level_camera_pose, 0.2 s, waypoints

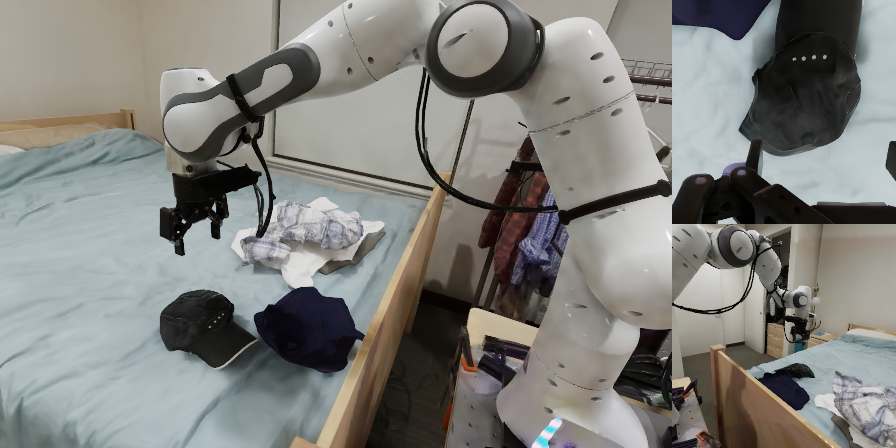R -255 375 648, 1 100 0, -49 0 -87, 88. Camera 592, 4 41 91, 100 -10 0
R436594412501600500451500413088

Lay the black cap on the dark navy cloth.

R436609412500600500451500413088
